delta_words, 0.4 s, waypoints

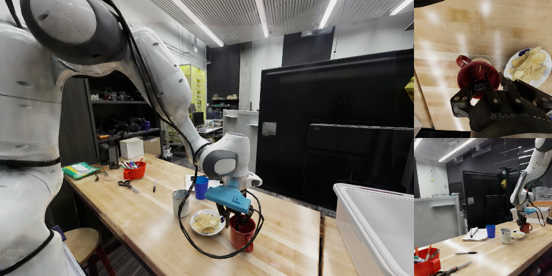R 93 435 479, -1 100 -2, -84 0 55, 35. Camera 481, 0 22 98, 100 0 0

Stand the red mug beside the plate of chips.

R left 5 near 4 tipaway 1 ccw 1 open 1
